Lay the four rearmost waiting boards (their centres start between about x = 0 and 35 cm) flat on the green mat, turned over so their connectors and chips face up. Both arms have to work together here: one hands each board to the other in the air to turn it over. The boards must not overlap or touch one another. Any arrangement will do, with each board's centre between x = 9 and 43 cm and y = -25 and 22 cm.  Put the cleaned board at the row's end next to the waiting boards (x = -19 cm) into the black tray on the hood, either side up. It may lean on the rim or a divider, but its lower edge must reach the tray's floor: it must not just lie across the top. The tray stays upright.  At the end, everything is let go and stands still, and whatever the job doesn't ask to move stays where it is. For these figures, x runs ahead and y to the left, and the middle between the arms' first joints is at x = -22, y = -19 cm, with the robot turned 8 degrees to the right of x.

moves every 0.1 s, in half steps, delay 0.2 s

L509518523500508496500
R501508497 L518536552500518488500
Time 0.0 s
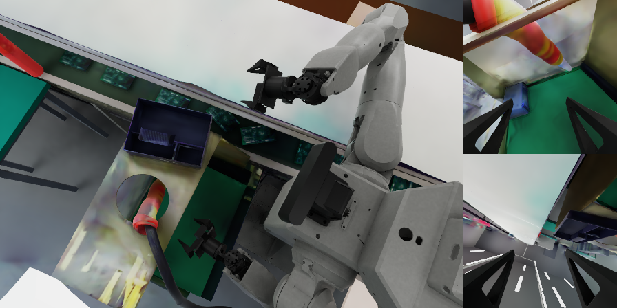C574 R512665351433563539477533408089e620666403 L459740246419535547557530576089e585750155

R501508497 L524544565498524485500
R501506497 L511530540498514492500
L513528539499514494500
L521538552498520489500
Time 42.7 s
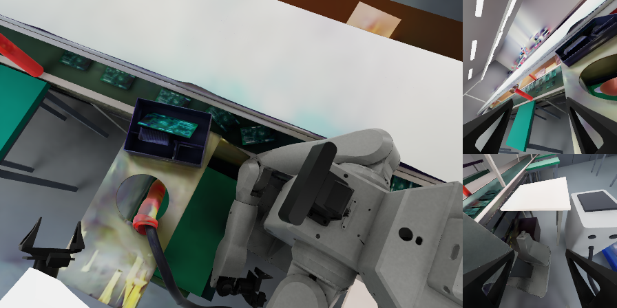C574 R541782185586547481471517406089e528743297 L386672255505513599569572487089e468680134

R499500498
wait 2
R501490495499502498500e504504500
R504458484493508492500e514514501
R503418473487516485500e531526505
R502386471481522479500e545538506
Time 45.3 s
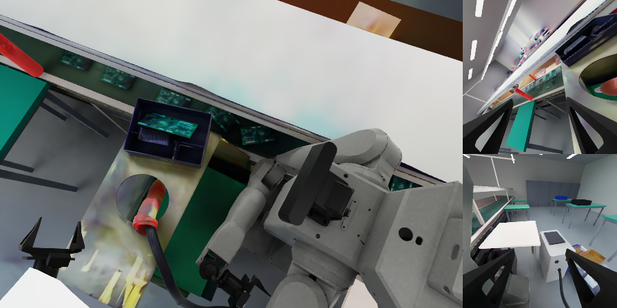C574 R526725184579512440440495420089e544756298 L386672255505513599569572487089e468680134

R444376572474522503500e510506497
R449376587472524504500e511506496
R454380603471526505500e513508499
R461386615472526507500e515508498
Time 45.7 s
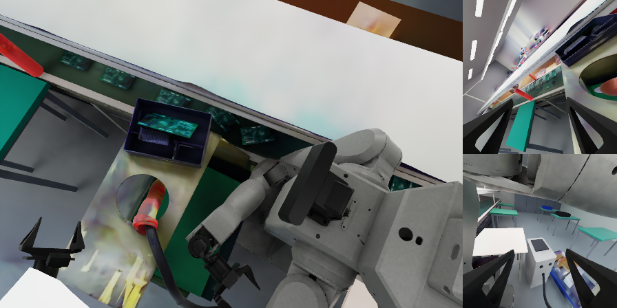C574 R514699197568501427429479433089e546756297 L386672255505513599569572487089e468680134

R469396622473528506500e515508498
R481404627476528507500e516508500
R494416629477528509500e516508500
R500428627479530508500e517510502
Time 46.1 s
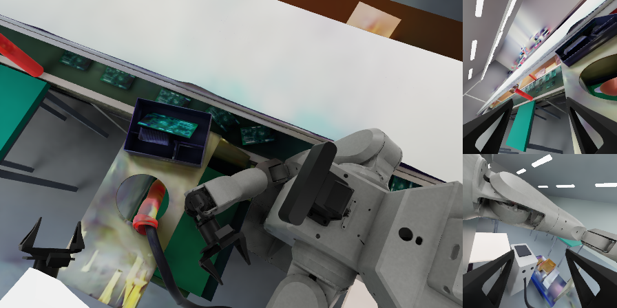C574 R505676222552488415418464455089e548758297 L386672255505513599569572487089e468680134

R508440622482528508500e520510502
R518452614483528507500e518510503
R522460603485526506500e518508503
R527468591490524506500e517508502
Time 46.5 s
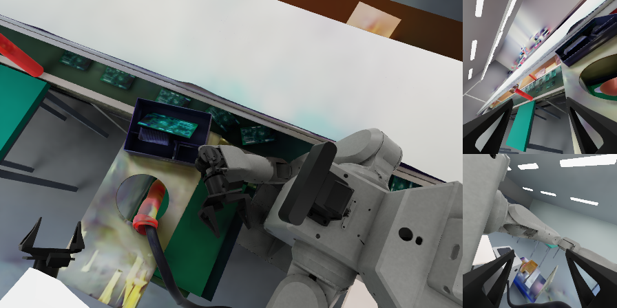C574 R504661249534478408414454479089e551759298 L386672255505513599569572487089e468680134

R526476577491522505500e513506502
R525482564493518504500e513506502
R524488549495514503500e512506500
R517492534497510502500e509504499
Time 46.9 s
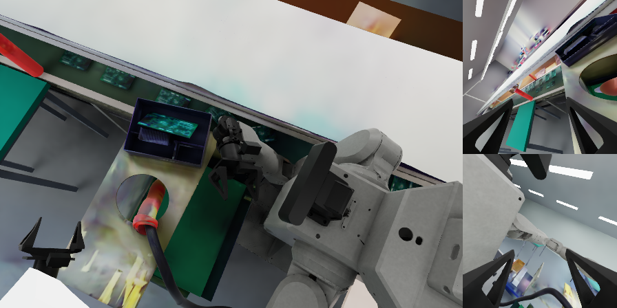C574 R509654267519472406414450498089e554761299 L386672255505513599569572487089e468680134

R511494519497506502500e504502500
R505498509e503502501
hold
hold
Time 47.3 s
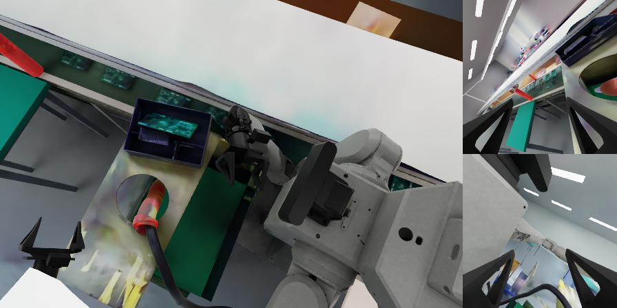C574 R512653273513470406415448505089e556761299 L386672255505513599569572487089e468680134

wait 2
Re501500502
R500504500498500497500e506502499
R501508502499500494500e516506495
R502514503497500490500e524510490
R501516506493500488500e532512488
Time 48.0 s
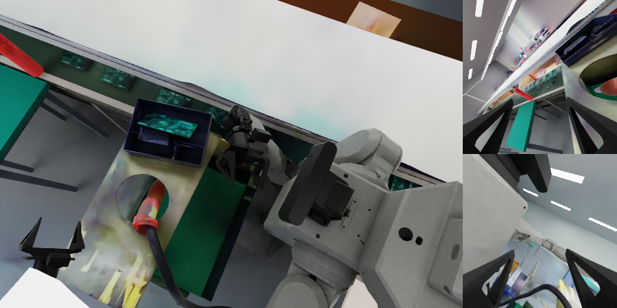C574 R512653274512469406414449505089e557762298 L386672255505513599569572487089e468680134

R501522506491498484500e541516483
R501526509490498483500e547516482
R501528509489500481500e552516479
R503530510490500478500e558516476
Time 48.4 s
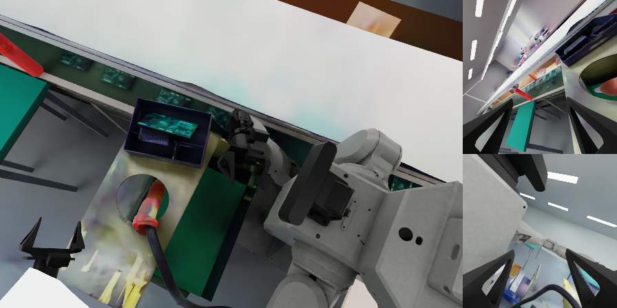C574 R512657275510463408410457507089e563764296 L386672255505513599569572487089e468680134

R507534508489498477500e563516473
R505536509488498475500e567514473
R504538507487498473500e571512471
R507538508487498473500e572510470
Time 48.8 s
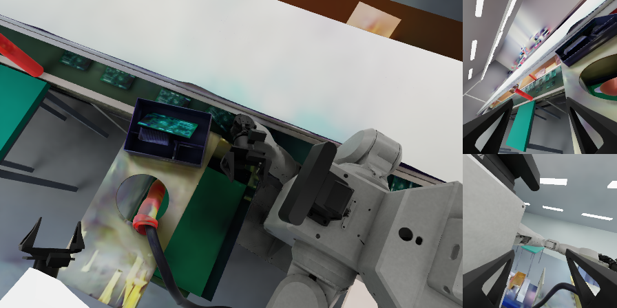C574 R513662277505455411405472509089e574768291 L386672255505513599569572487089e468680134

R508540507488498475500e574508469
R510542506488498475500e575504470
R509540504487498473500e577502469
R511540503487498473500e577498469
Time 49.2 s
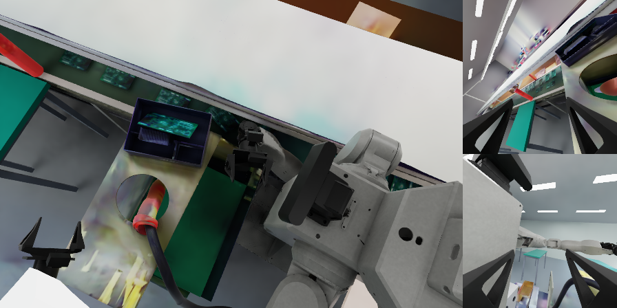C574 R514670278497447415401490510089e588769285 L386672255505513599569572487089e468680134

R511540503488498475500e572496470
R513538502488496475500e569494472
R513536502489496477500e567490473
R514534501490498478500e563490473
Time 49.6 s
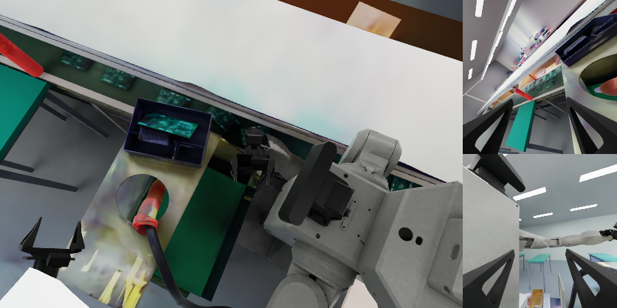C574 R516677279488441420401509508089e602769280 L386672255505513599569572487089e468680134

R512530500491498480500e558488476
R513528499492498482500e552488479
R511524498493498483500e545488481
R511520498492498486500e539488484
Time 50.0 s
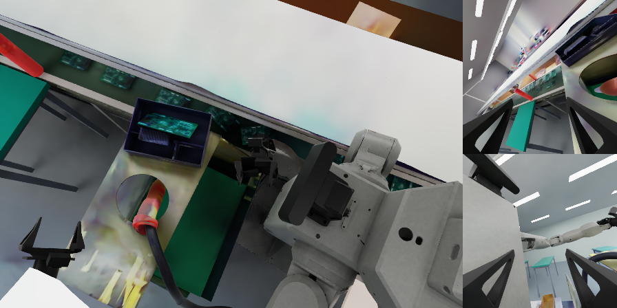C574 R519683279481437424403524505089e614767275 L386672255505513599569572487089e468680134

R508516498494498490500e531490486
R506512499497498490500e523494491
R503508501e511496496
R502502499e506498499
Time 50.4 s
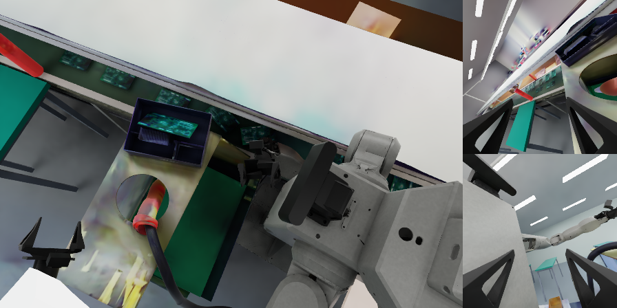C574 R520687279476436427405532503089e621765272 L386672255505513599569572487089e468680134

R500500500
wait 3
R500502500e503498498
R500508504496502498500e510496494
R500518512493502492500e521492488
R502528520490504487500e531486482
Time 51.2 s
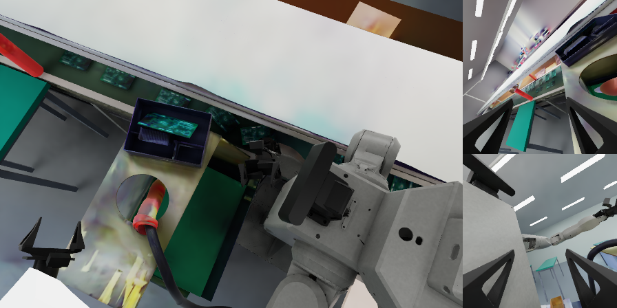C574 R521688280475436427406534502089e623765271 L386672255505513599569572487089e468680134

R502538524487506485500e540482477
R504546528485506481500e544478472
R506554531482506478500e549474469
R510558533482508478500e553470467
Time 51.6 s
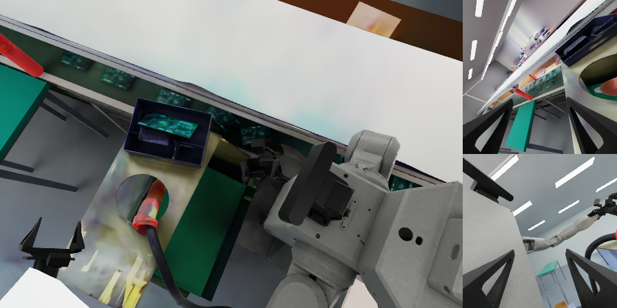C574 R521693284468433433409542502089e628762268 L386672255505513599569572487089e468680134

R516560532481508476500e554466466
R519564533481508476500e556464465
R524566533480508477500e554460466
R527566531481510476500e554458466
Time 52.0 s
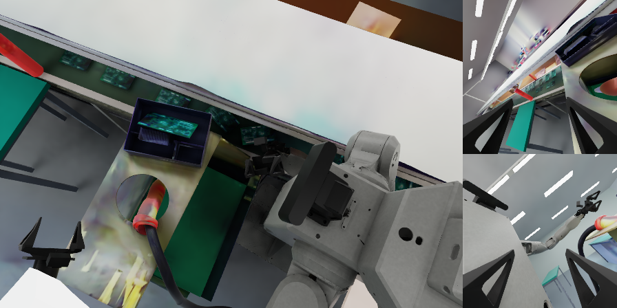C574 R524704291454432443417555501089e638757263 L386672255505513599569572487089e468680134

R530562529481510476500e553458467
R533558525482508478500e547458470
R531554521486508480500e541462474
R528548521487508482500e534466478
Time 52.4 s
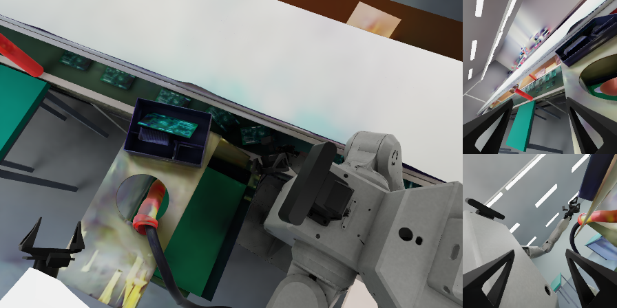C574 R529716297441433455426567498089e648750257 L386672255505513599569572487089e468680134

R525538515489506485500e527472482
R519530510492504491500e520478486
R513518506494502494500e511488491
R505508504e504494495
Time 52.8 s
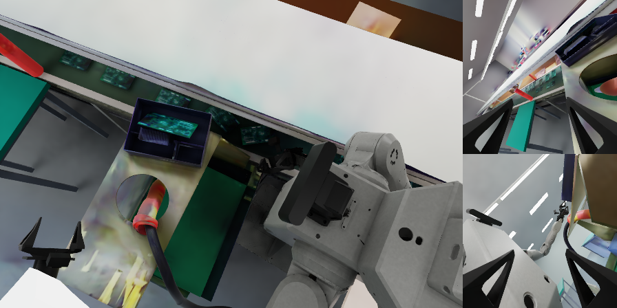C574 R535725301432437463434575496089e655744254 L386672255505513599569572487089e468680134

hold
hold
hold
hold
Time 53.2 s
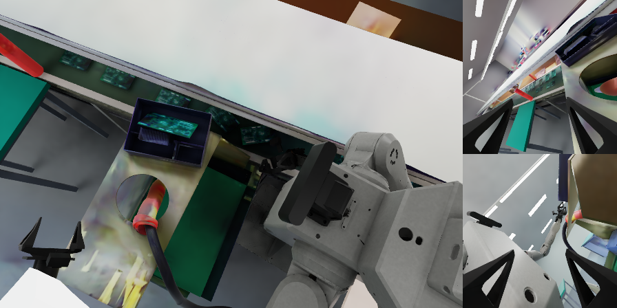C574 R536726302430438464435576495089e656742253 L386672255505513599569572487089e468680134

R499508505501502497500e500500500
R494534522502508487500e500502504
R489568548502514476500e501504509
R491600572502518464500e499508514
R499624593500524456500e499510519
R511642614499528450500e501512522
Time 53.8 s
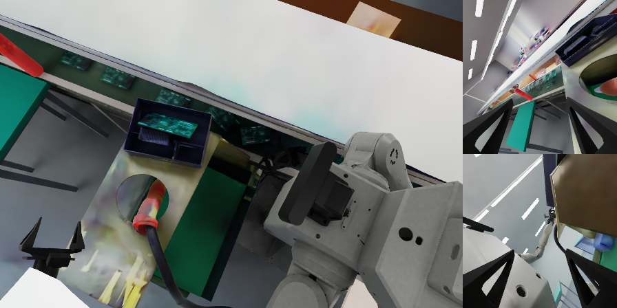C574 R534736308420448469446584499089e656743254 L386672255505513599569572487089e468680134

R529654626498530445500e501514525
R550658635497530444500e500514528
R570652637495532447500e500514528
R585644631493532448500e499512526
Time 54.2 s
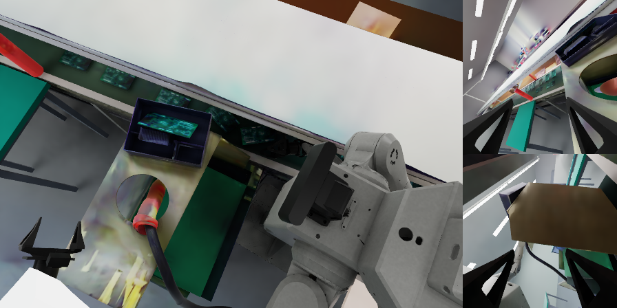C574 R539766333402483489482598505089e656744257 L386672255505513599569572487089e468680134

R597628619491530452500e500510523
R599608602490526459500e500510521
R588586583493522467500e499508519
R567560560494518478500e499506514
